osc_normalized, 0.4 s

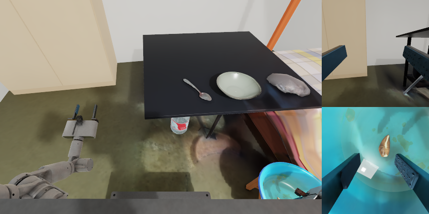R 208 -671 373, 2 10 -100, 51 -86 -7, 59. L 645 425 624, 97 0 24, 0 -100 0, 94. Base. Camera 62 -1 1282, 66 0 -75, 0 -100 0

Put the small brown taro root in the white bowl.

[-0.005, -0.043, -0.011, -0.023, 0.004, -0.012, -0.23, 0.000, 0.000, 0.000, 0.000, 0.000, 0.000, -1.00, 0.000, 0.000, 0.000]
